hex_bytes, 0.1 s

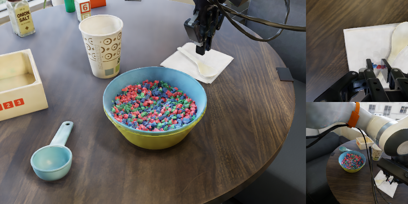R 113 408 672, 0 100 0, -65 0 -76, 20. Camera 442, 0 65 76, 100 0 0

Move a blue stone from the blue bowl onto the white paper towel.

800800800800800800FFF
